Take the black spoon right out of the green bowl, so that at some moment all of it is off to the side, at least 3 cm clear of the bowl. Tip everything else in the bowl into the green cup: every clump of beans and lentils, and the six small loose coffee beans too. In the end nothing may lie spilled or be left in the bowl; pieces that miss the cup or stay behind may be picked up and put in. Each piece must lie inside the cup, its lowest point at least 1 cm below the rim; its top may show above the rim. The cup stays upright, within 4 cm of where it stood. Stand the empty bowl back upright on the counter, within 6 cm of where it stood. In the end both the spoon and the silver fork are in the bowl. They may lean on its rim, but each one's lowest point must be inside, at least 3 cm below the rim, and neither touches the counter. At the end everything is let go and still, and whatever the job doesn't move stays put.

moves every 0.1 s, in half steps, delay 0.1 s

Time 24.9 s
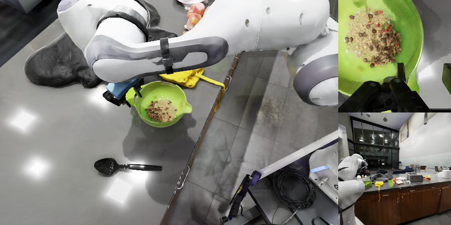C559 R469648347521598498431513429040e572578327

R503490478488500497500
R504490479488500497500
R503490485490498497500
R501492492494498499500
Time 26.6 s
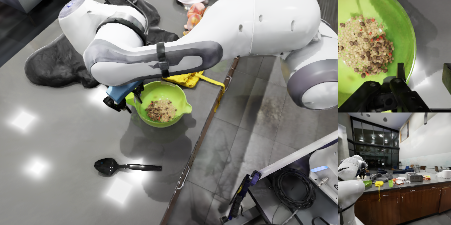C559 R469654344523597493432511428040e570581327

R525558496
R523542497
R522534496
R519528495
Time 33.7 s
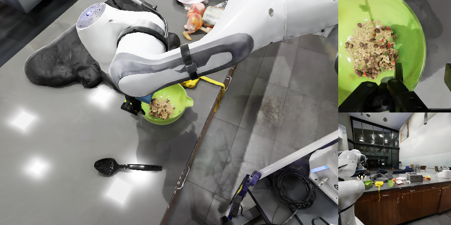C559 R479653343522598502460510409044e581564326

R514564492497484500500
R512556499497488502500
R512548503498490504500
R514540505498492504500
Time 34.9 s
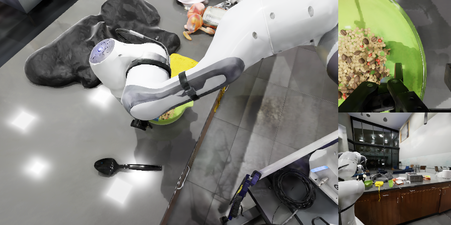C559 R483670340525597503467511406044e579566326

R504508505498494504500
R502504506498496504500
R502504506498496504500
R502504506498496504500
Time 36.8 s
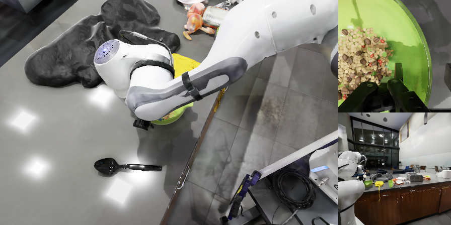C559 R484671341523597503469510405044e580565327

hold
R498506497
R498512494
R499512493500500500460
R498510494500500500460
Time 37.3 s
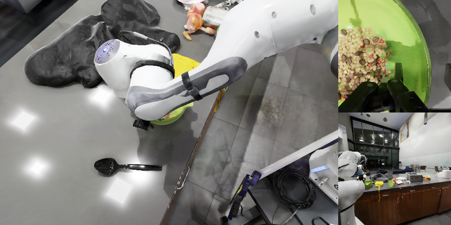C559 R484671341523597502469510406043e580565327

R499508496500500500460
R498506497500500500468
R498506497500500500477
R498504497500500500485
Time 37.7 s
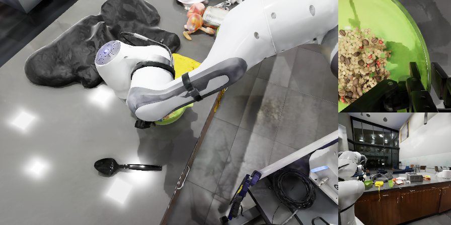C559 R484671341523597502469509405011e580565327

R498504497500500500493
R499506496502500499494
R499506496502500499494
R499506496
R499506496
R499506496
R499506498
R499484498
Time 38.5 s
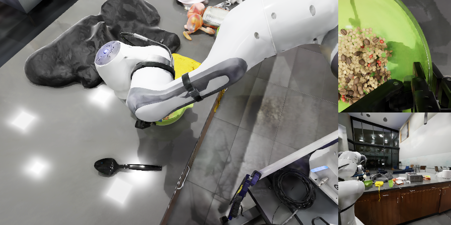C559 R484671340523597502469509405007e580565326

R499462498
R500444500
R501428502
R505432504
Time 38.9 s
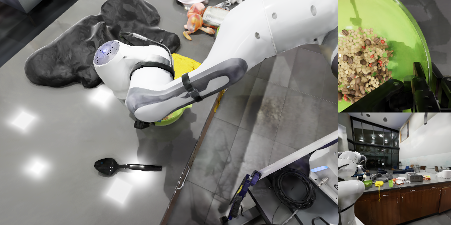C559 R483670340522598503469509405007e580564326

R508440504
R511452504
R512462503
R512464503
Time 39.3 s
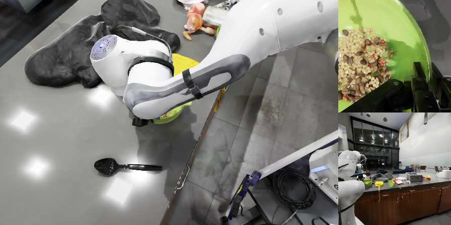C559 R482667340521598503469510405006e581563326

R512464503
R510468503
R507476502
R504488502
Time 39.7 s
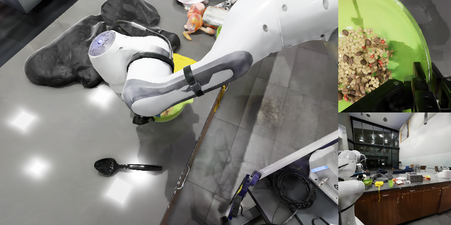C559 R483663340523597503469510406006e582563325

hold
R500504500
R500506500
R500506500
R500506500
R500506500
R500506500
R498506501
R498504501
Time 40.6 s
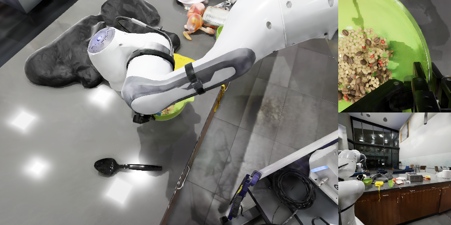C559 R484662340523597503469511406006e582562325

hold
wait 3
R497470500
R496442501
R498402501
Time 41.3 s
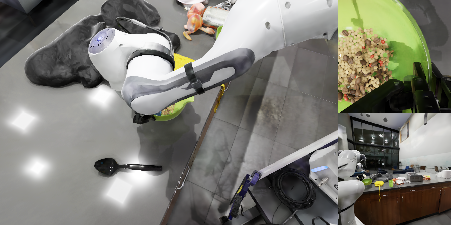C559 R484661340523597503469510406006e582562325

R502372503
R513356513500498503494
R521352527499496506494
R536382546499492508494
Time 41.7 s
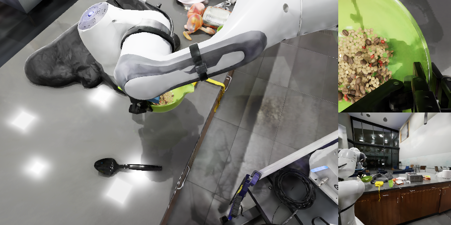C559 R483646341522598503469510405006e585559325

R545410561497490510494
R554436570499488511494
R562462573499488511494
R562476576499486516494
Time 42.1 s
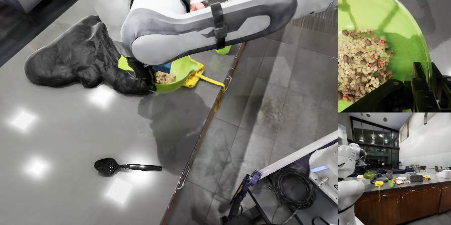C559 R487631351517599503473507404006e592552326

R562482576501486517494
R551488556501490514494
R553486558502490516494
R551484562501488517494
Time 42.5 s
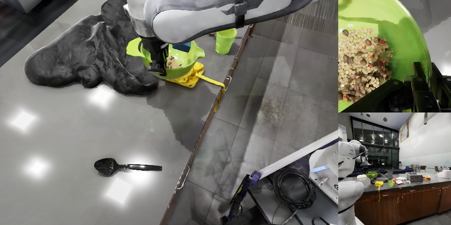C559 R494629362511599502479504402006e601547327

R554482572502486519494
R547484560502490516494
R549484563503490518494
R550484565502490519494
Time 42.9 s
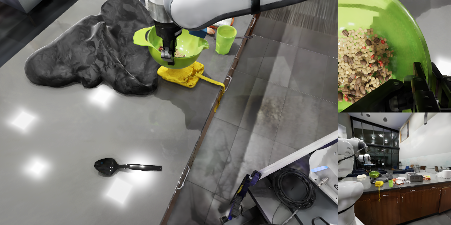C559 R500627372504600502485502401006e607543327

R554482572502488519494
R547482560502490516494
R546482563503490518494
R546482566502488519494
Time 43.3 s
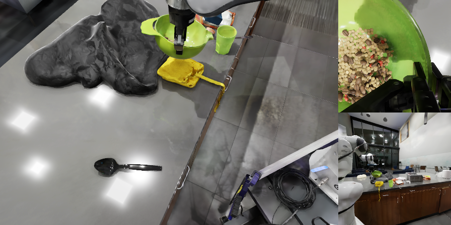C559 R506626382498600501490501401006e613541326

R549480573503488520494
R542482561503490518494
R542482564503490518494
R543480565502490519494
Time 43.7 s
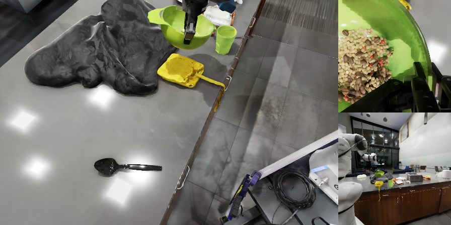C559 R513624392491600500495499400006e617539326

R546478576503488520494
R539482563503490518494
R545484564503492520494
R546486563501490524494
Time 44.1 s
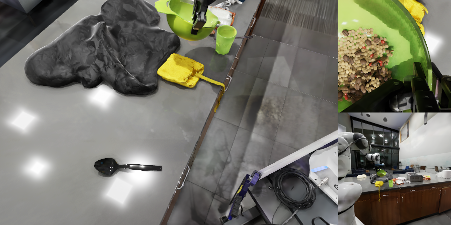C559 R519623402484599498501498400006e620538327

R552488571501490527494
R545488558503492523494
R552496554500494530494
R557506547498496540494
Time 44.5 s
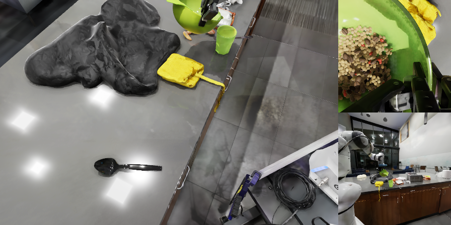C559 R525622411474596494506496400006e623538328

R549506533499498534494
R558512529498500537494
R556514520498502540494
R543510513499502531494
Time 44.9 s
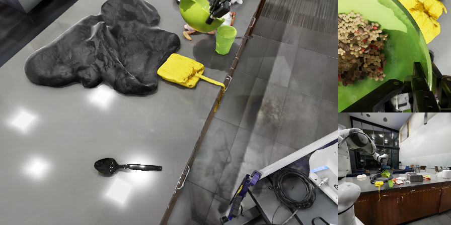C559 R532625416457590489510492401006e626537328

R547510512499504531494
R544506511499504531494
R539502511500504530494
R539500511500504526494
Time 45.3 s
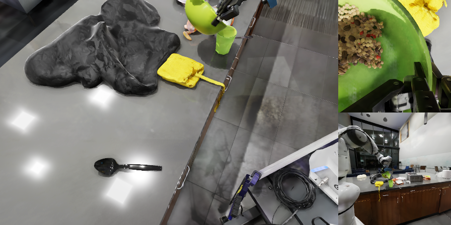C559 R537628418443581485511490401006e629536328

R536496507498504524494
R531492504497502522494
R530492500496502521494
R524490499499502516494
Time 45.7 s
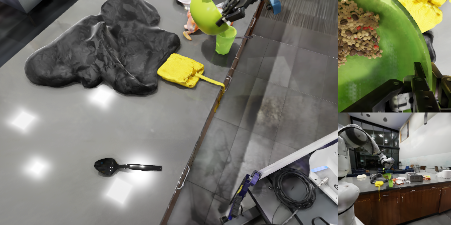C559 R541629420434574485511489401006e630536328

R523490500498500514494
R522490498498500517494
R522490498498500517494
R520492500497502512494
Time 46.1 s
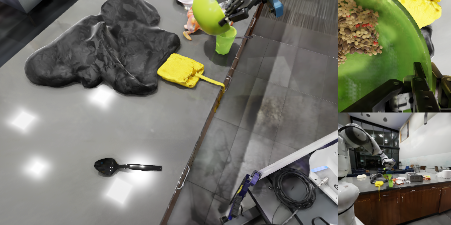C559 R543629420429569484511488401006e631536329

R517494499499502508494
R512492499
R508492497
R508492497
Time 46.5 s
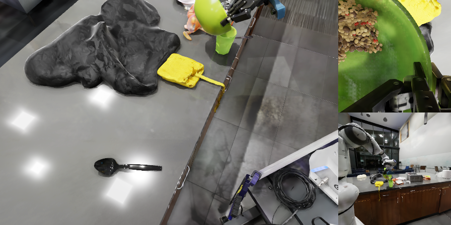C559 R544629420427566483511488401006e632536329

R508492497
R508492497
R506492498
R503492498
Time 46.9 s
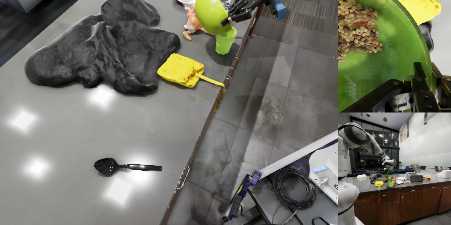C559 R545629420426565484511488401006e632536329

R500496497
hold
hold
hold
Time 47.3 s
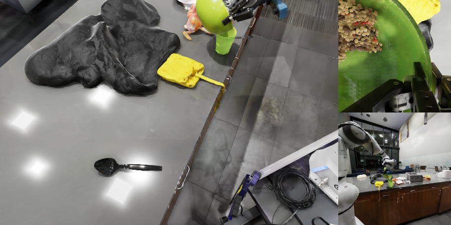C559 R546628420426565484511488401006e633536328

hold
hold
hold
hold
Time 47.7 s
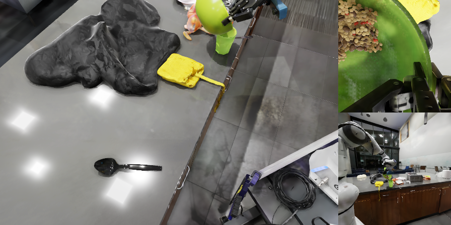C559 R545628420426565484511488401006e633536328

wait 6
R508506507498500507494
R516512511494502515494
R525518513492502522494
R533524513490502526494
R535520513489502529494
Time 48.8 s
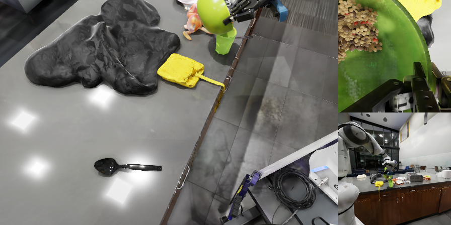C559 R547629421421559484510487401006e633536330

R537514512489500529494
R533506510490500530494
R532500508490498530494
R528498506491498527494
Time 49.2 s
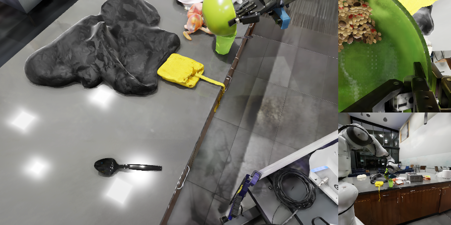C559 R552631423413547483511484402006e633538334

R526496505491498525494
R524496504492498522494
R522496506493498521494
R521498504493496521494
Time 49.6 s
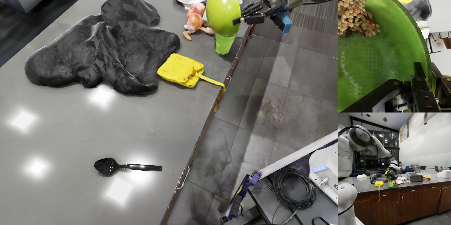C559 R556630424408536482513482402006e633539338

R519498505495496519494
R519500505493496518494
R518498507493498518494
R516498508493498518494
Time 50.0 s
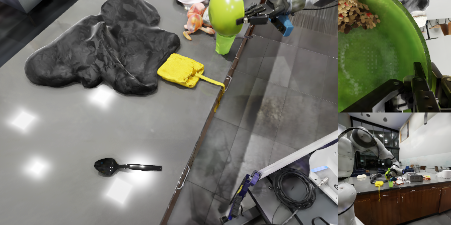C559 R559630424406527481514481403006e634540341

R516498508493496518494
R517498509493496518494
R517498509493496518494
R517498509492496516494
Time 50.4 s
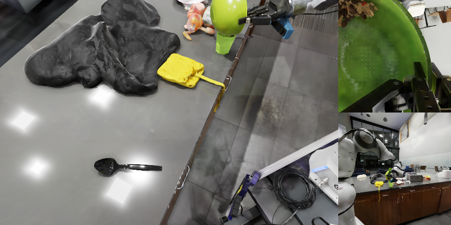C559 R561630425404520480516480403006e634542344

R519498508494496515494
R519498508495496516494
R519498508493496518494
R519500508493496518494
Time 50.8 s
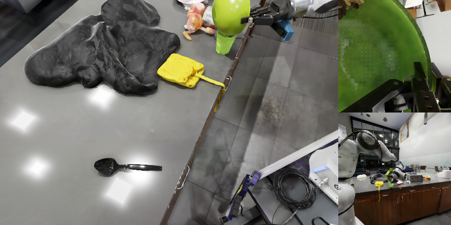C559 R563630426403513480517479404006e634544348

R519502508493496518494
R521502507493496518494
R521502507493496518494
R521502507492496519494
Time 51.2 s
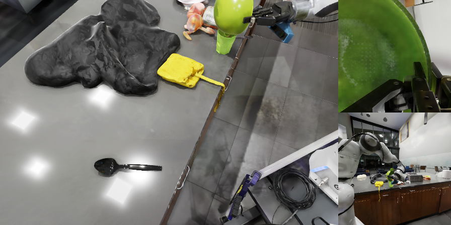C559 R565630427402505480518479404006e635546351

R521502507492496519494
R521504507492496519494
R521504507492496519494
R521504507492496519494
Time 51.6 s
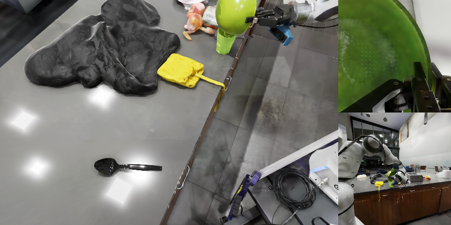C559 R568630427402497480520478404006e635548355

R521504507492496519494
R516502505494494515494
R510500503496494511494
R506498501498494507494
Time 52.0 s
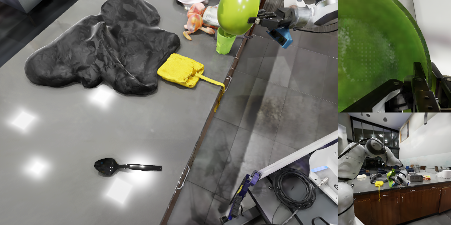C559 R570631428402491481521477405006e636551359

R503496500496496505494
R502494499496496505494
R503496498496496505494
R502498499497496502494
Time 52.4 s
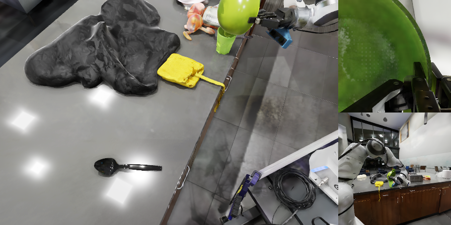C559 R571631428403489480522478405006e636552360

hold
hold
hold
R502500496
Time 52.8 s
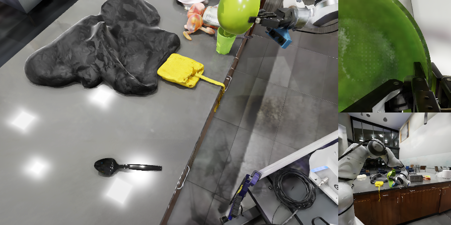C559 R571631429403488480523478405006e636553361

R502500496
R502500496
R501500494
R501500494
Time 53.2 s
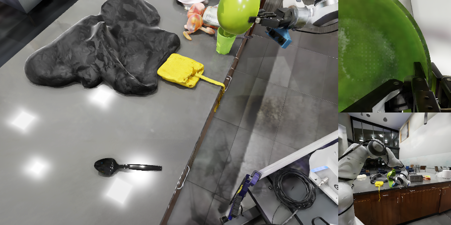C559 R571631429403488479523477406006e636553361

R502500496
hold
hold
hold
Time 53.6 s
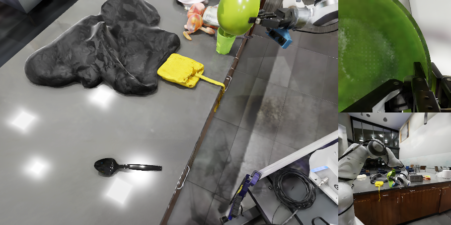C559 R571631428403488478524477406006e636552361

hold
R486488495504500492494
R475480491507500482494
R456468486510500467494
R438460482514502453494
R428454475517504447494
R423448469518504445494
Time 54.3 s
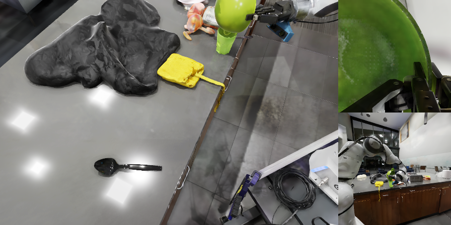C559 R566627428403503476523477405006e635547354

R423450463518506445494
R426456464518506445494
R426462464517508447494
R425464465517508447494
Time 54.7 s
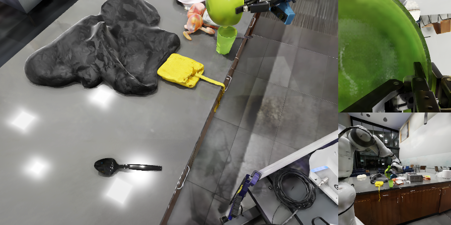C559 R554619425408531477518481404006e634539338

R423466466517508447494
R423466469518506448494
R447476483513506465494
R445476487513506465494
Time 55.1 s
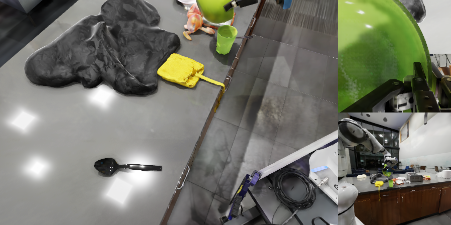C559 R542613419420556480513484402006e634535326

R441480490513508462494
R454488496511506469494
R438484482511508469494
R434488470511508466494
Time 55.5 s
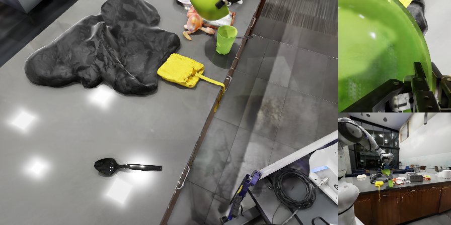C559 R535609416432571484510488401006e634535322

R443492476511508471494
R437496461509510473494
R438504452509512473494
R438508447508512471494
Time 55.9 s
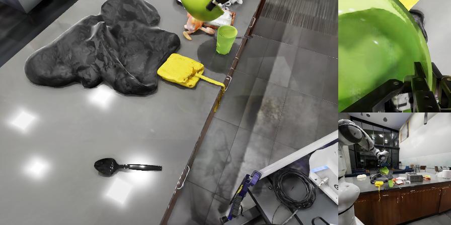C559 R528608410445582489505490401006e632534320

R437514438509514473494
R437516432508514474494
R438520429507514477494
R454516450506512485494
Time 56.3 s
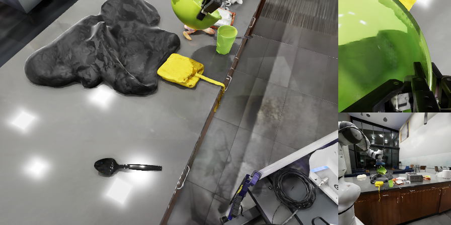C559 R520609399459591494498493400006e630534318

R452518451505512486494
R452522448505512484494
R445526436504512479494
R450522448502508486494
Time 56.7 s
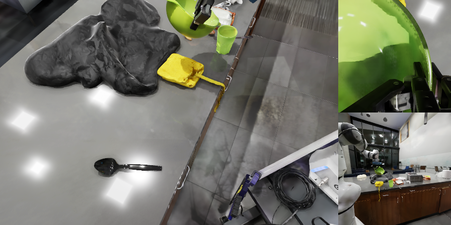C559 R515611390468595498492496400006e629535317

R446524443501508484494
R448526439500510480494
R443530430499512476494
R449524444498508481494
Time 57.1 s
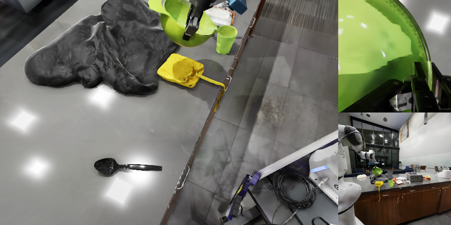C559 R510614381477597502486499401006e626535317

R446526440498508481494
R447528438498508478494
R441530427499510476494
R448526439498506481494
